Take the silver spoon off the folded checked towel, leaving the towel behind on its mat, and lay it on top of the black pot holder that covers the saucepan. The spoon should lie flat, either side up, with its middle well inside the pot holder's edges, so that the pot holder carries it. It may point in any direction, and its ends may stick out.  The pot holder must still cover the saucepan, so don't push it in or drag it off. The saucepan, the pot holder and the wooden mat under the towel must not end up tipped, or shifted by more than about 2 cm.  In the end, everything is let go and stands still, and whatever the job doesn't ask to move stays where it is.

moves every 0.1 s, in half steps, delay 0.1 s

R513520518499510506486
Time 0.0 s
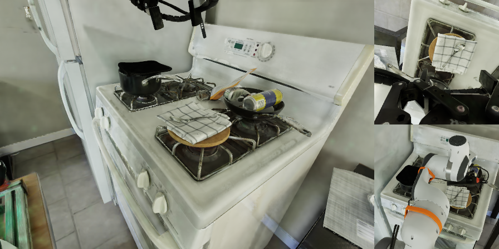C532 R496509346525596509422515561088e384451267

R527540535500522512486
R530542540499522513489
R540550553499524513485
R547554560500526512485
R552560564501528513485
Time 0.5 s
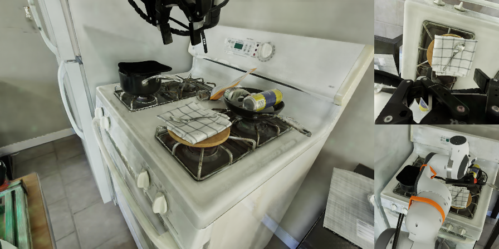C532 R499517350521598505428511569070e390449272

R543546551502522511494
R541550547502522511486
R540556546502524511486
R541564550501526513486
R535552542501522509500
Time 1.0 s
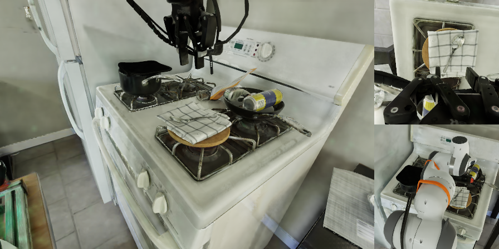C532 R504528358514599502437507578047e401447282

R533560538502522511486
R531562535502524511486
R527564532502524511490
R525560529501522509500
R520552525503520508500
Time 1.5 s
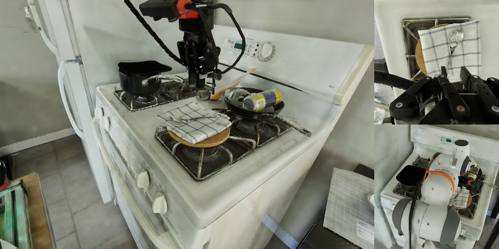C532 R508541363507600500447504585031e411447290

R517540520503518508500
R515530517503518508500
R514522515503516505500
R513518513503514505500
R510516513503512505500
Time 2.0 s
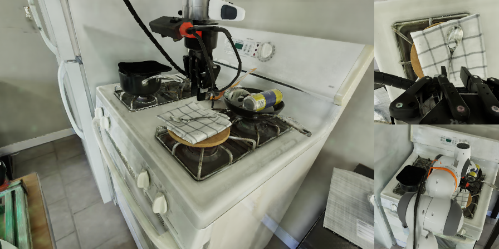C532 R509549364503600499455502589031e416449294

R510516513502512503500
R510516513502512503500
R510512513504510502500
R510506513504508502500
R509502511503506501500
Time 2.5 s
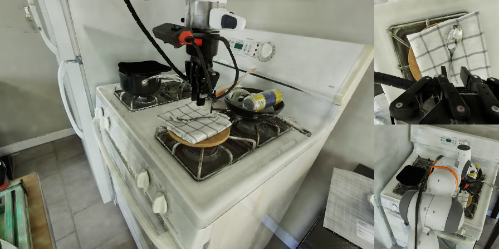C532 R509553365500600498459502591031e419449296

R511498510
R509496511
R508496509
R508496509
R506500506
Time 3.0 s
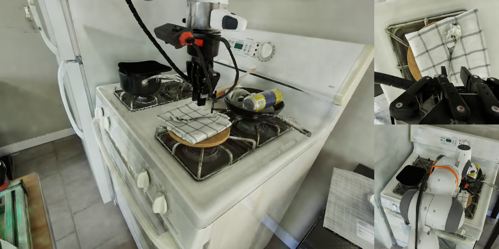C532 R510553365500600499461501592031e419449296

R504500502
hold
hold
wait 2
R497530499
R496560500
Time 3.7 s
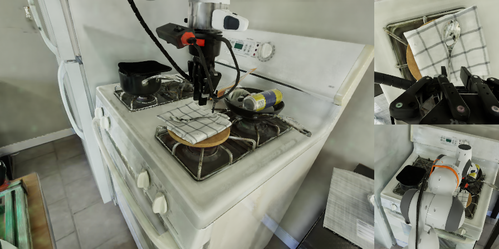C532 R511553366500600500462500592031e420450297

R494562499
R491568496501498502500
R492564495
R492550495
R493538493
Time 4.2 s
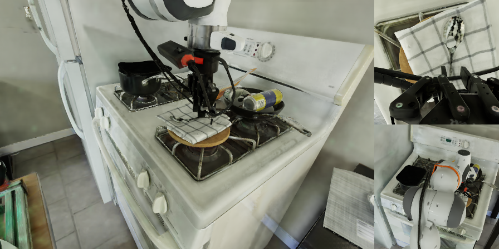C532 R511563367500600500462500592031e423451299

R493522493500496500469
R494510494500496500469
R494504494500496500473
R493504493500496500483
R493504493500496500493
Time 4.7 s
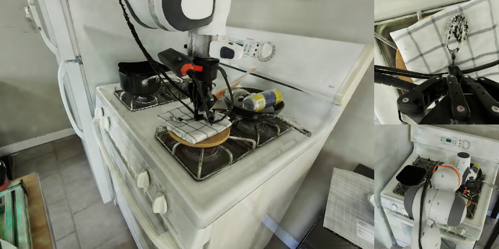C532 R511567367500600500462500592006e425451300

R493504493500496500495
R493504493500496500495
R493502493500496500495
R493502493
R493502493
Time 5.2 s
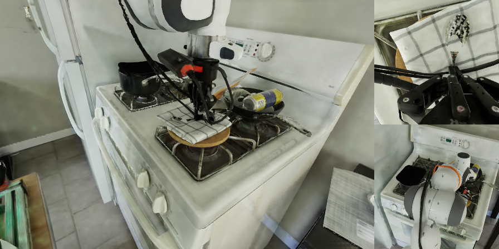C532 R511567367500600500461500592005e425451300

R493502493
R494502494
R497484495
R498466497
R499428498
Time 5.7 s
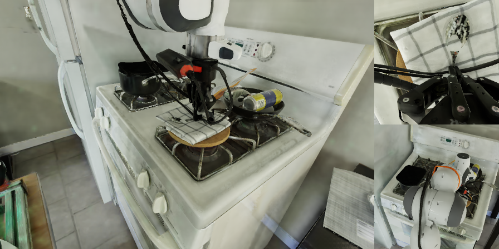C532 R510567366500600500460500592005e423451299

R499390498
R502360499
R504342502
R505380504
R505422504
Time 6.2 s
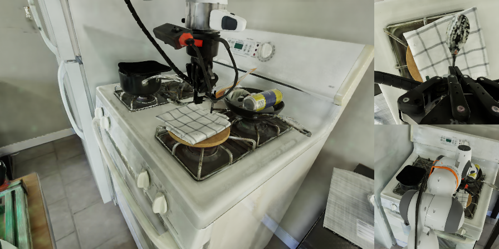C532 R509550365501600500460500592005e418449295

R505462504
R506484506
R507486507
R507486507
R508488509
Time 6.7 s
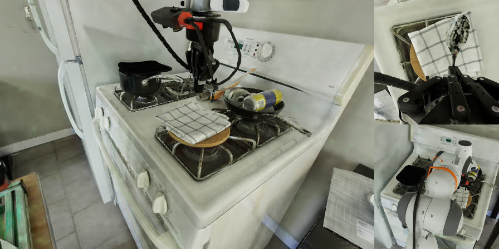C532 R509545365501600500460500592005e416449294

R510490508
R507496507
R505500504
hold
hold
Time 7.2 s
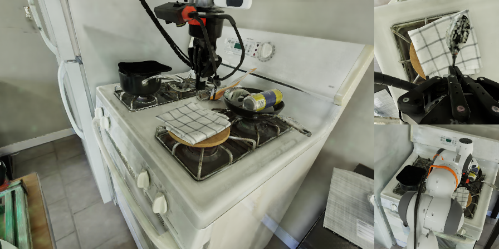C532 R510543366500600500460500592005e417449295

hold
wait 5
R480476522
R463452547
R450444567
R442444576
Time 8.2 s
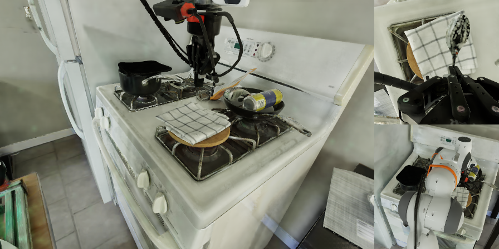C532 R508541369499600500459499591005e417449295

R441454575
R442466574
R444474573
R447480573
R448484575
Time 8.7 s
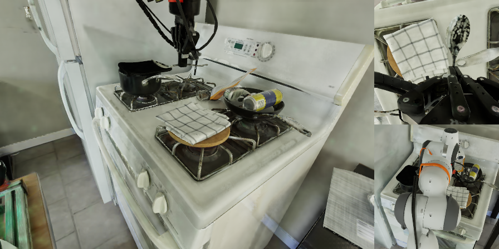C532 R497533384500600501458499591005e415449297

R448490579
R452494582
R451498585
R452500586
R454500585
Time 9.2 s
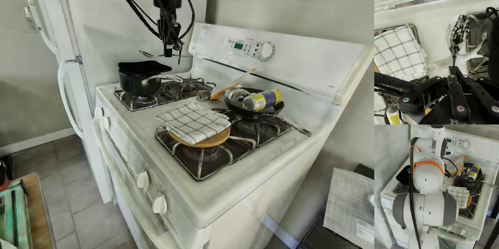C532 R485530398500600501458499591005e415449300

R454502585
R456504584496504498495
R458506583496504498495
R459510585496504498495
R460514584495504496495
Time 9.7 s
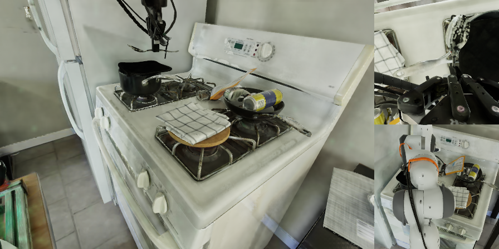C532 R474530413498600502458498591005e417451307

R462516583495506496495
R462524583497506495495
R462530583497504495495
R464534582497504495495
R471552575497504495495
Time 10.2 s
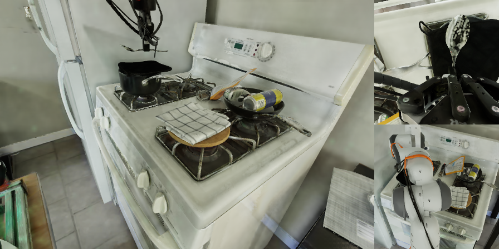C532 R463533427498600501459498591005e420455315

R477568566497504495495
R491560550500504496495
R503562538501504494495
R511560529503504493495
R513548520503504493495
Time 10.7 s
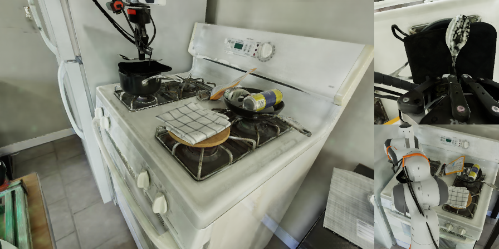C532 R458543434497600498459500591005e422459322

R510540515503504493495
R509528511503504493495
R508518509505504492495
R508510509505504492521
R509508506503502493521
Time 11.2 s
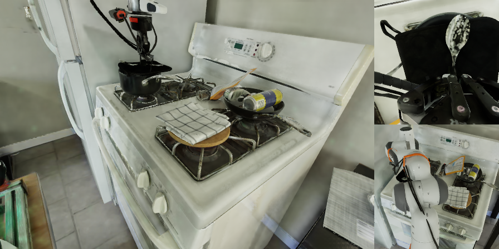C532 R458548436497600498459500591006e424460324

R508508505503502493520
R508508505503502493510
R505508504503502493500
R503508501
hold
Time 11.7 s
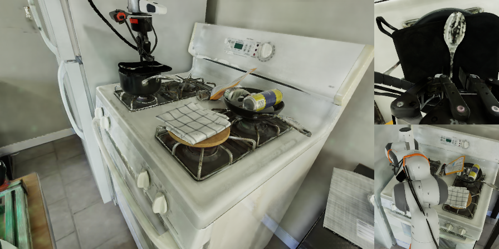C532 R459549437499600500460500592027e424460324

hold
R502496496
R502496496
R501496497
R499496498
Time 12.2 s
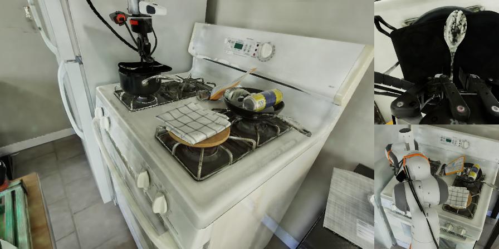C532 R459550437500600500460500592027e424460324

R497466499500500500535
R496438498500500500535
R498392497498500501540
R497358495497500502540
R496386498497500502539
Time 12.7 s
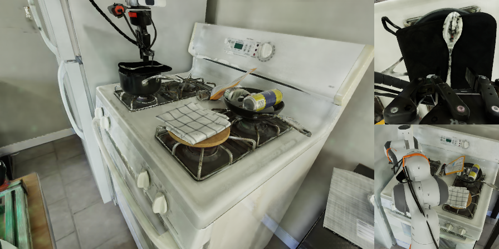C532 R460541437501600501460499592054e423459322

R496430500498500504530
R494476501496498505520
R494502501494498506510
R494508501494498506500
R493506504494498506500
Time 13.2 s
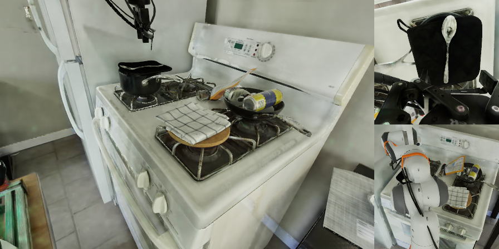C532 R460529436503600502461499592088e421458321

R495504508497498507500
R496502509
R496500509
R497498507
hold
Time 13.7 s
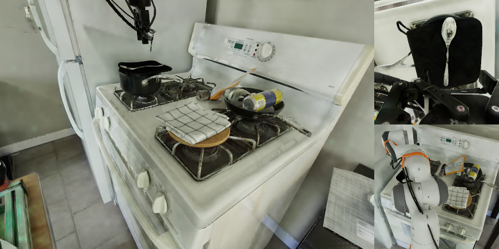C532 R459530437500600500461500592088e422459322

hold
R501498497
R502500496
R501500494
R500500496
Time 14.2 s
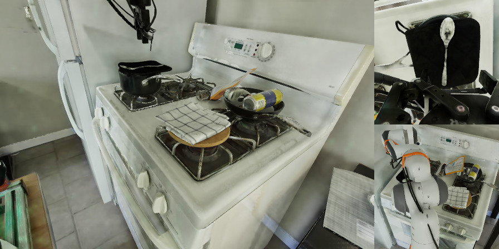C532 R459529437499600500460500592088e422459323

R500500496
hold
hold
hold
hold
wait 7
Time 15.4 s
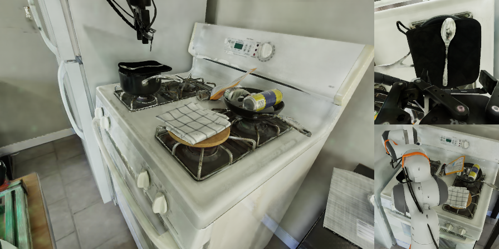C532 R459530437499600500460500592088e422459323

hold
hold
hold
hold
hold
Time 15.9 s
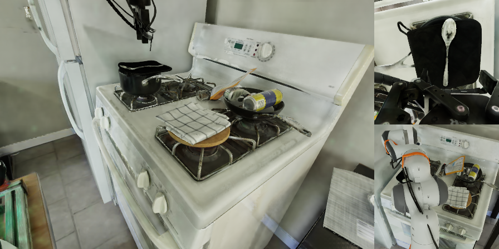C532 R459529436500600500460500592088e422459322

done
